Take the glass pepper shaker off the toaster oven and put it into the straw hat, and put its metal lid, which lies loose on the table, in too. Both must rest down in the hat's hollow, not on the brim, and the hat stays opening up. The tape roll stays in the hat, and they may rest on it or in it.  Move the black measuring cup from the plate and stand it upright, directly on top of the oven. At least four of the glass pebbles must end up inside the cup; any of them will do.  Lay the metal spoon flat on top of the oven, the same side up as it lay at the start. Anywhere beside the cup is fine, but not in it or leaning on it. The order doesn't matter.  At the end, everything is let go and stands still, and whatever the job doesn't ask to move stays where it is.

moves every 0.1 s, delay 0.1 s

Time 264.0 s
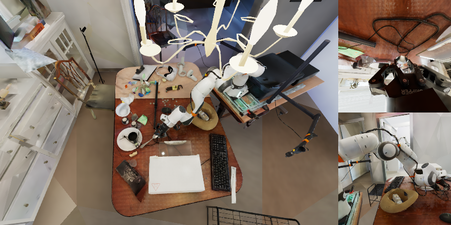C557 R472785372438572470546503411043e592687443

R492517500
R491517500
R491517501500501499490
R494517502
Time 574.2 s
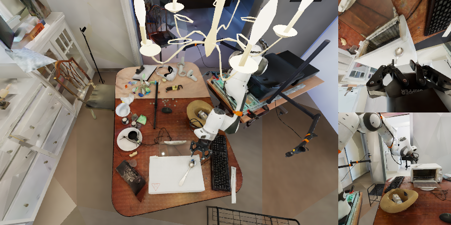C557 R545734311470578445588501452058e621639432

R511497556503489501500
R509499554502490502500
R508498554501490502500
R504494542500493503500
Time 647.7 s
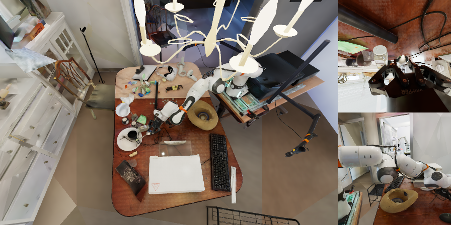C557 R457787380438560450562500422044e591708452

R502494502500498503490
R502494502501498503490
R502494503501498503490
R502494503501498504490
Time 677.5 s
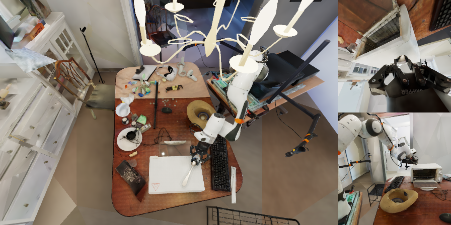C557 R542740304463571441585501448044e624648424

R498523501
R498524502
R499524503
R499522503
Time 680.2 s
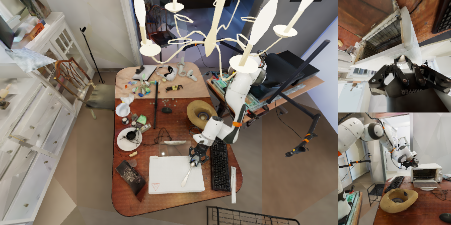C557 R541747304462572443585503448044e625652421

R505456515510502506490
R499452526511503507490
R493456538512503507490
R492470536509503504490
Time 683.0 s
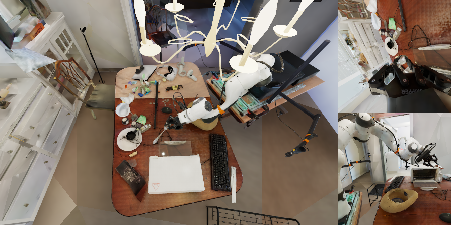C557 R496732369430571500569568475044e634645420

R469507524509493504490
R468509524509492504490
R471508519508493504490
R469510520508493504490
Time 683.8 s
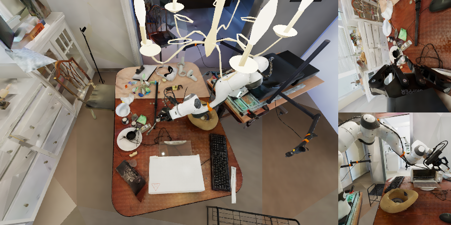C557 R480736387426567508567574495044e625651422

R471511516507492503490
R469513518508492504490
R467514520508492504490
R471513516507492503490e475517511
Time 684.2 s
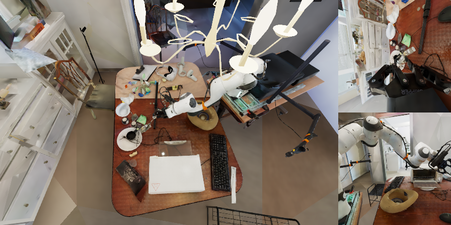C557 R472739395424565512565575506044e619655423

R468513520508492503490
R466513522509492503490
R470512517507492503490
R469513518507492503490
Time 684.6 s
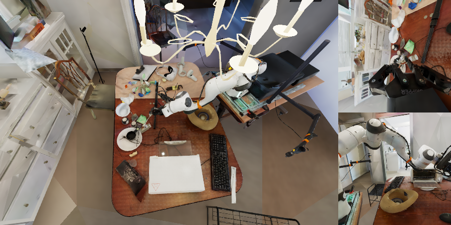C557 R464743404423562515563576517044e613660425

R467515520508492503490
R471513517507492503490
R469516516507492503490
R469518514507492503490
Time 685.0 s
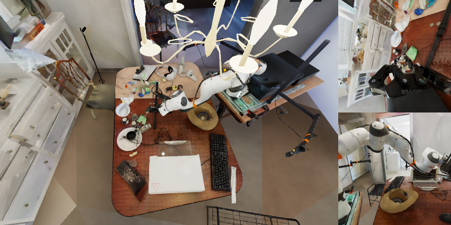C557 R457746412421559517561575526044e608665428

R472517510506493503490
R474519504505493503490
R478519499504493503490
R481518495503493503490
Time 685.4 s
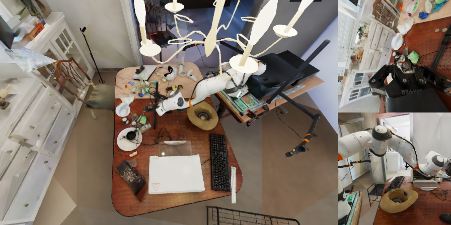C557 R450750416420557518559573534044e603672430

R483515495502494503490
R485513495501495502490
R487511496501495502490
R488510496501496502490
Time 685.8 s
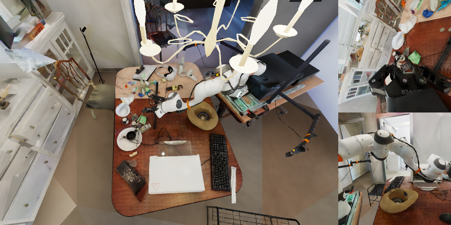C557 R447755415418555517557573538044e600678432

R489510497501496502490
R489510497501496501490
R490509499501497501490
R492506500
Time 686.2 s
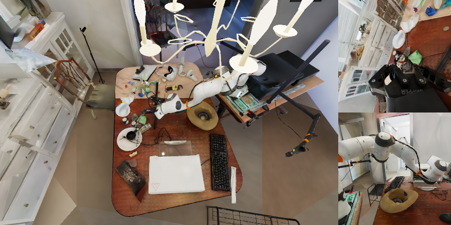C557 R446757414417554516555572541044e599682433

R493504501
R494502501
R495502502
R495502502
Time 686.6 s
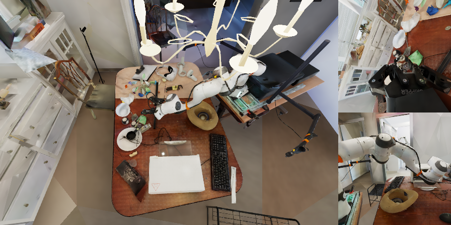C557 R445758413417553516555572542044e598683434

R496503502
R498503501
R500503499
R501502497
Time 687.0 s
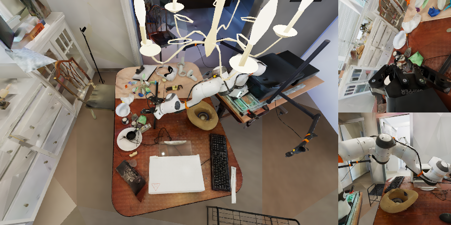C557 R443758415417553516554572543044e597684435

R502501496
R501500497
hold
hold
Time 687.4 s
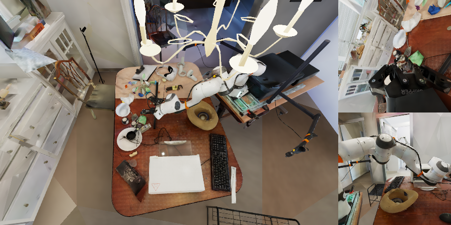C557 R444758414417553515554573542044e597684436

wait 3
R500503501
R499507500
R499510499
R498513497
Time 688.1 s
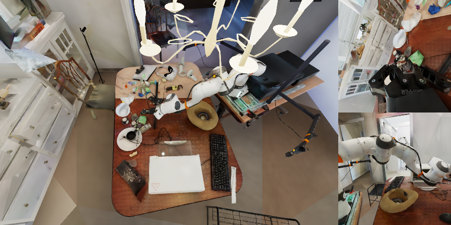C557 R444759414417553515554573542044e597684436

R497513496
R496513496
R495511496
R495510497
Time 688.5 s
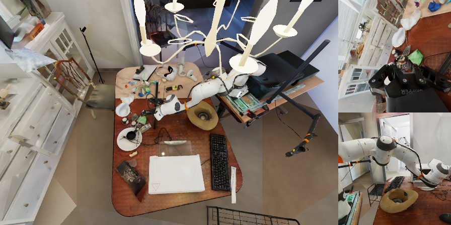C557 R443762413417553514554573542044e596687437

R496509497
R497508498
R499506497
R501505497
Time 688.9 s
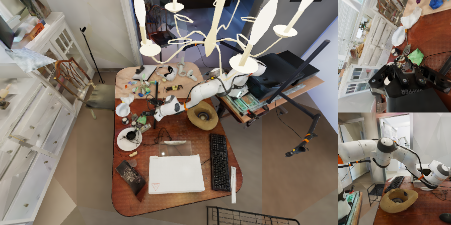C557 R443765412416553513553573543044e595690438

R503504497
R504503496
R507503495
R509502494
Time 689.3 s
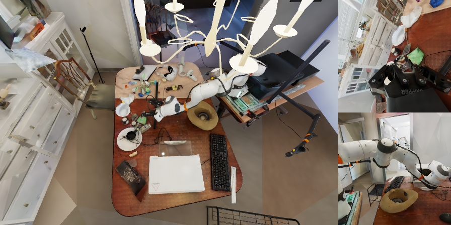C557 R443765411416553513553573542044e596690438

R511502494
R512501495
R513500497501503500490
R513499498501503501490
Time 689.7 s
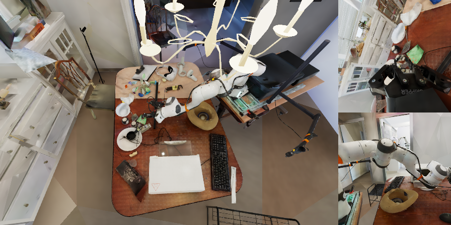C557 R445766408416553512553574542044e597690436

R512498499501503501490
R512498499502503500490e510491487
R511498498501503500490e509491488
R511497499502503500490
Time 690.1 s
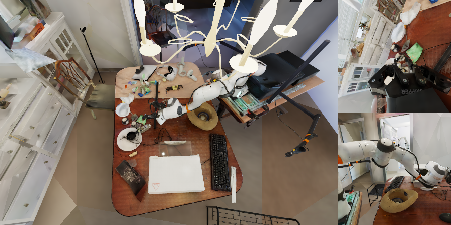C557 R447767406416553513553574541044e599690434

R511496500502503500490
R511496500502503500490
R511496499502503500490
R511495499502503500490
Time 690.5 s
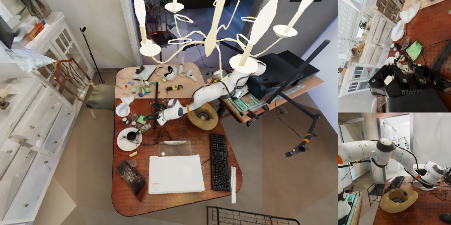C557 R449767404416553513553575541044e600690432

R510495499502503500490
R510494500502503500490
R509494500502503500490
R509493500502504501490
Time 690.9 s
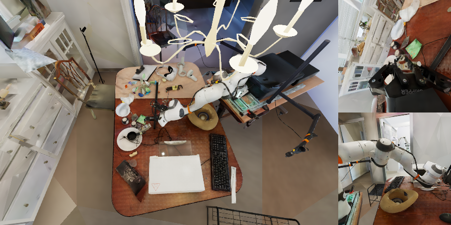C557 R451768402416553512552575541044e601690431

R508493499502504501490
R508493499503504501490
R508494498503504500490
R507495499502504500490e507492493
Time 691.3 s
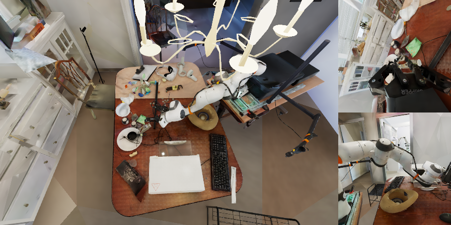C557 R452768399416552513552575541044e602689429

R506495501502503500490
R504494503502503500490
R503494504502503500490
R503494504502503500490
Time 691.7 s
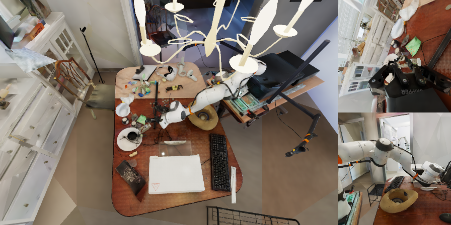C557 R453768398415552513552575541044e603689429

R503494504502503500490
R503494504502503500490
R503494504
R503495503
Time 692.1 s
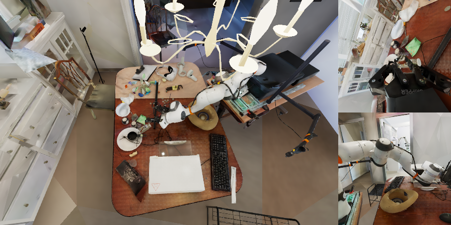C557 R453767399416552515553575541044e603689428

R503497503
R502498502
R501500502
hold
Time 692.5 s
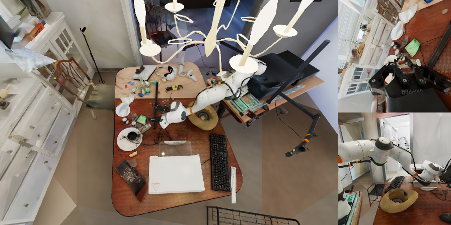C557 R454766399416552517553574541044e604688427

hold
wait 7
R503500497
R507500495
R511501494
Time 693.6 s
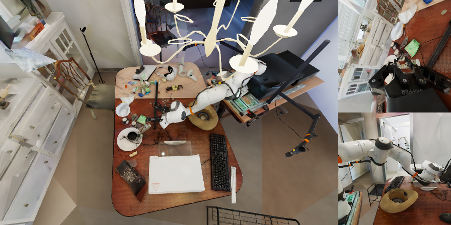C557 R454766399416551517554574540044e605687427

R513501494500501500490
R512501494
R511502494
R509502496499501500490
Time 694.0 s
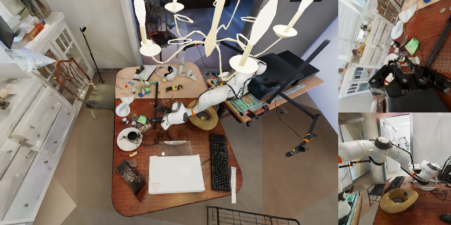C557 R457766396415551517553575540044e607687425

R507503497
R506503497
R505503496
R504503495500502500490
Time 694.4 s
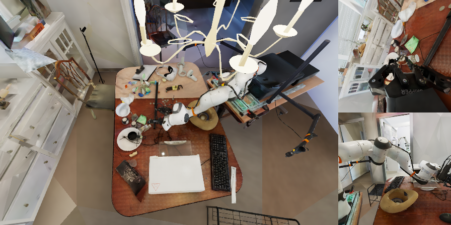C557 R458766395415551516553575540044e608687424

R504504495
R504504494
R503504493
R502505492500501501490
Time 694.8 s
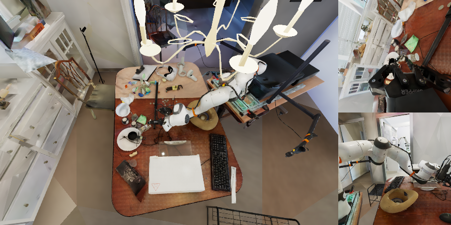C557 R459766393415550517553576539044e609687423

R501505492
R500505491e497506503
R499506491
R498506490499501501490
